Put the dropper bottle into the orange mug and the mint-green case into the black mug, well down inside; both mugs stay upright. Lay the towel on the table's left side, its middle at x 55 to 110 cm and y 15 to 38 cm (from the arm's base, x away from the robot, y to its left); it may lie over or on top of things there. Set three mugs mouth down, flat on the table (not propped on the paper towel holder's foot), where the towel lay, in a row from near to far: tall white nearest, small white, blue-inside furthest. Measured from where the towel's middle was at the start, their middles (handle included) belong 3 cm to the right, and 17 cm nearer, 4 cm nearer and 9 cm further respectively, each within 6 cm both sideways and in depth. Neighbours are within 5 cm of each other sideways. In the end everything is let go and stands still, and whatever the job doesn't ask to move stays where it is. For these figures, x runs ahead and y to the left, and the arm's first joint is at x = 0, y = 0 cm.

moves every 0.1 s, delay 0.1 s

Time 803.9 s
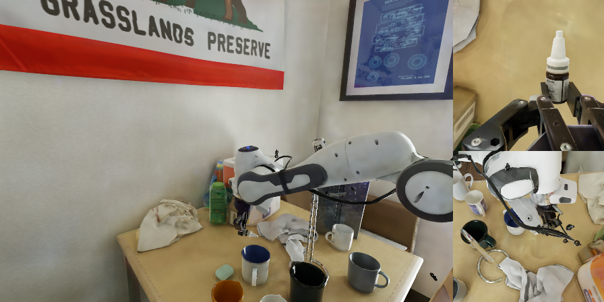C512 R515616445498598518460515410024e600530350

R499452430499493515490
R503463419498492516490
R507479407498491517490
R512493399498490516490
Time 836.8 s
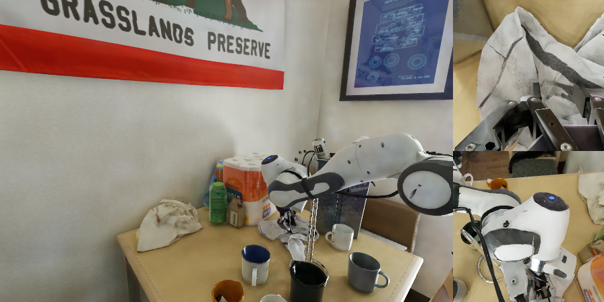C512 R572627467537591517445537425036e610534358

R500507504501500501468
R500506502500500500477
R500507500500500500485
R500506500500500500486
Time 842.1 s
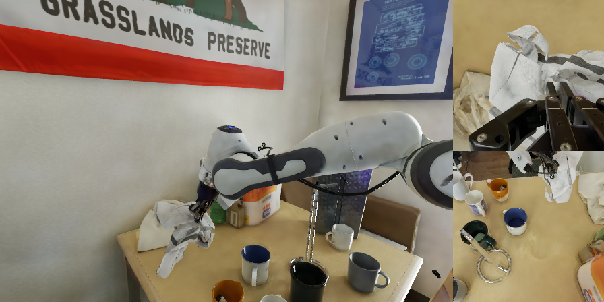C512 R474597424471592525449507414010e592525341

R492556500499501503490
R492545501
R492537499
R493529498
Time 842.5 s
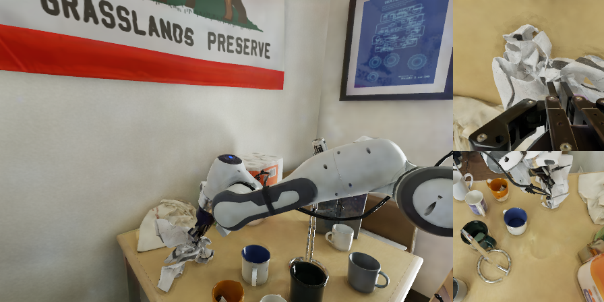C512 R473615424468592524448505415010e590535342

R497536495
R500533494
R503530493498500497490
R505528490497499496490
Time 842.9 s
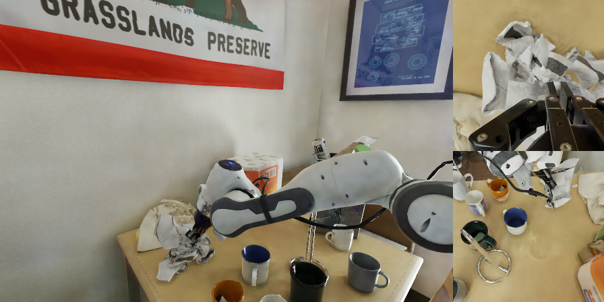C512 R470618426465590526448505415010e589541341

R505526488497499496490
R506526487497499495540
R506526486496499495540
R506526486496499495540
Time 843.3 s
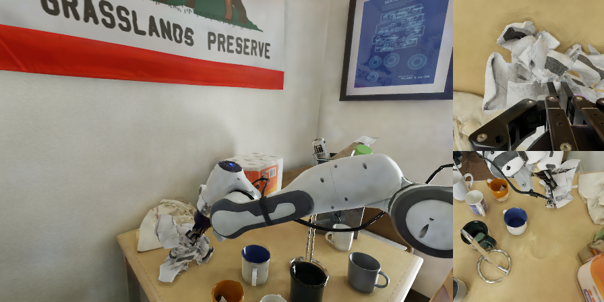C512 R470618427465590527447505415015e589543341

R506524486496499496536
R504518487497499496528
R501512486497499497519
R500506488497499498510
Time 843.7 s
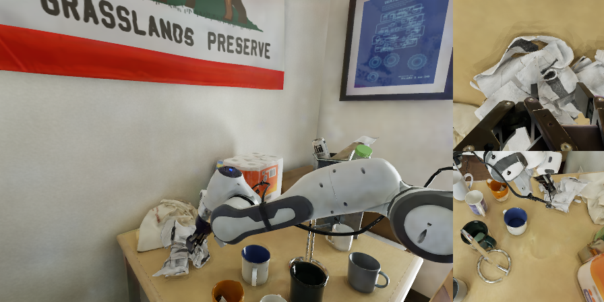C512 R472624426467591526447505415050e589545341

R499498492
R500495496
R501494498
R501494500
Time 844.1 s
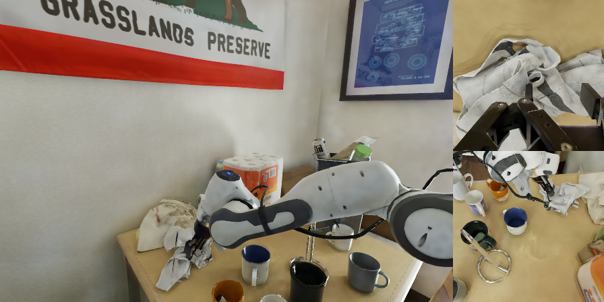C512 R472626423468592524448504415056e588545341

R501494500
R501495501
R501495501
R500497501
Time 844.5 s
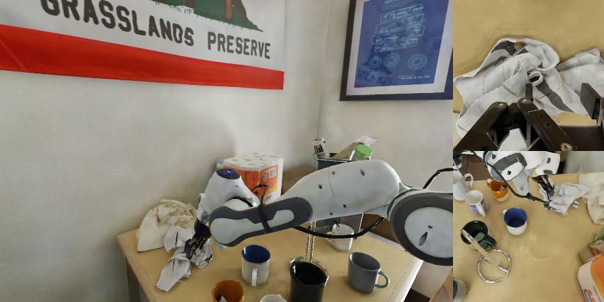C512 R472625423468592523448504415056e588545341

hold
hold
hold
hold
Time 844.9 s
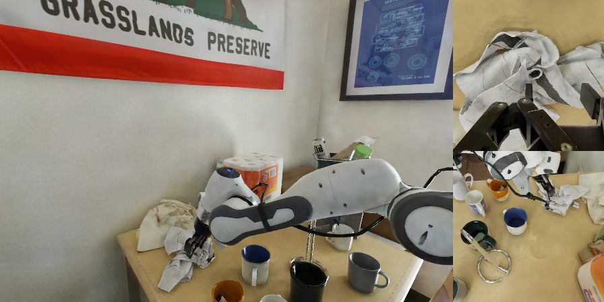C512 R472624423468592524448504415056e588544341

hold
R502490498
R504479497
R508459494501501500500
R513443492501503501500
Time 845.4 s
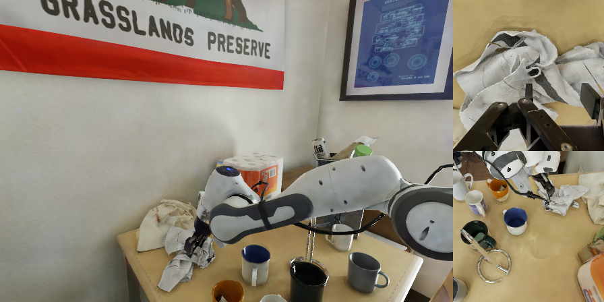C512 R472622423469592524449505414056e589541341

R522446486501512502500
R531455479501519502500
R538470472502525502486
R542481467503527502486
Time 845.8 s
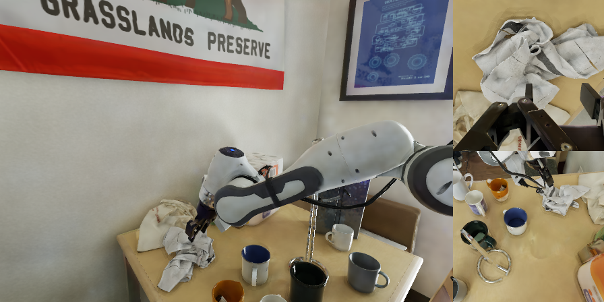C512 R475607421470591528439504421054e592522339

R544488463504527502489
R544490461504527503500
R545492459504527504500
R544494458504527505500
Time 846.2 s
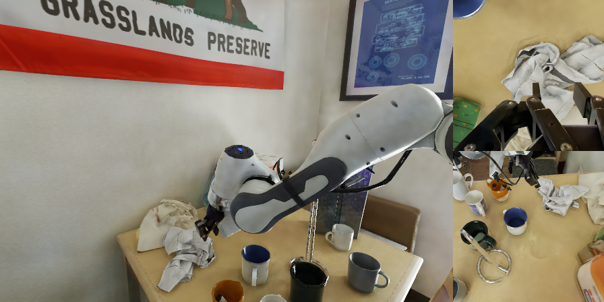C512 R488603414479590538419506441041e594504330

R543497457504526505500
R540500456504525505500
R538505457505525505500
R535508458505524505500
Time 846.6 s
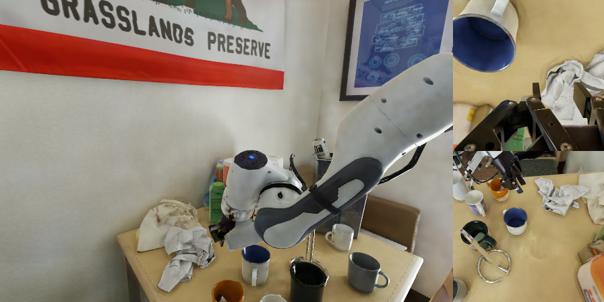C512 R503603405490588546405506468041e596493319

R532512461505524505500
R530515464505523505500
R525518470506522504500
R520519476506521503500
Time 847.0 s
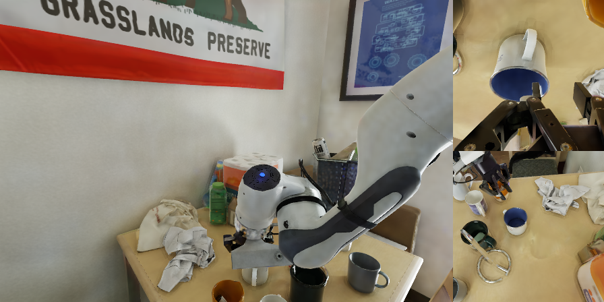C512 R516607397500586551400503496041e597488310

R512521484505517502500
R505523491505513502500
R496517496505507501500
R489513499504502500500
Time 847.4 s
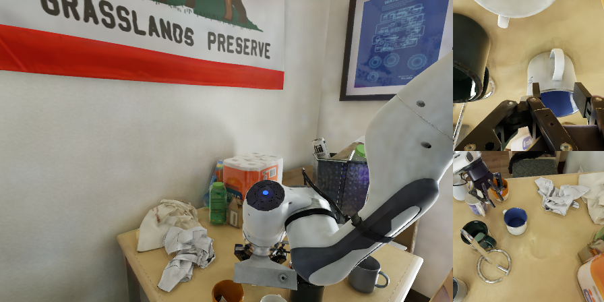C512 R525612392510585551401501517041e596487306

R483508498504498500500
R481505498504497500500
R480504497504497500500
R479504497503496500500
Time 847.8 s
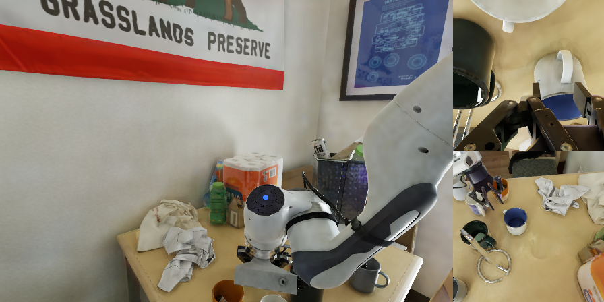C512 R526614393511585552402501520041e595488306

R481505497503496500500
R485504499502497500500
R491504501
R496502501
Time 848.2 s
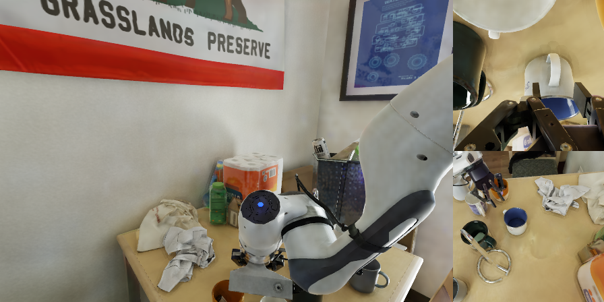C512 R522615392510583554402500517041e593489305

hold
hold
hold
hold
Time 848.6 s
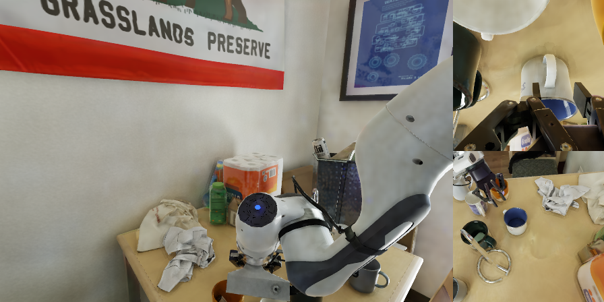C512 R521615392510583555401500517041e592491305

hold
R501499499
R500498498
R500498498
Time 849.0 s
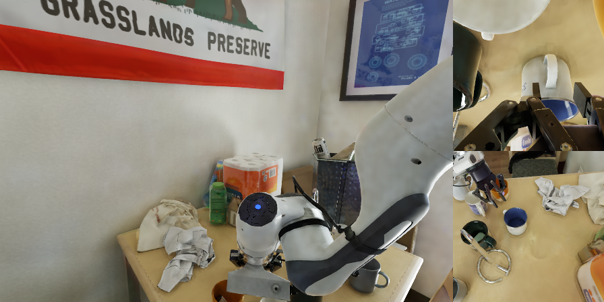C512 R521616392510583555402500517041e592491306

R500498498
R501498499
R501498499
R502499499
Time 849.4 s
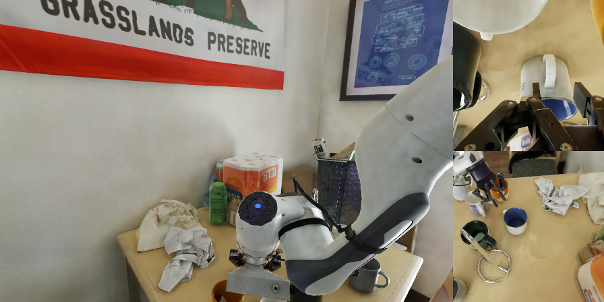C512 R521615392509583555401500517041e592490306

R502500499
R502501499
R502501499
R502507503500500500500
R502513506501500500500
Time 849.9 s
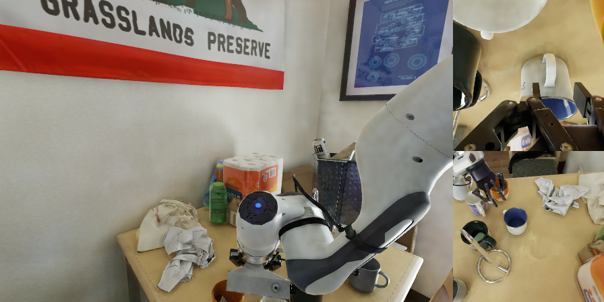C512 R521615392509583554402500517041e592490306

R502518511
R500523514
R499525516
R497526516
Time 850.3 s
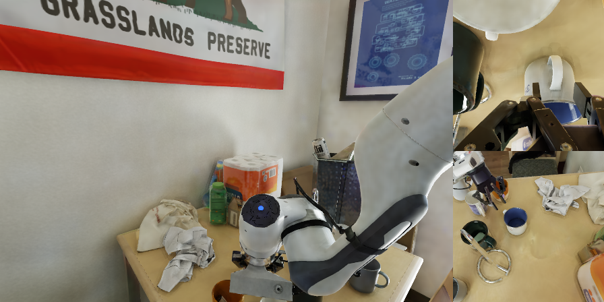C512 R523618394510584554401501517041e592491307

R494523516
R492520516
R491518515
R491517514
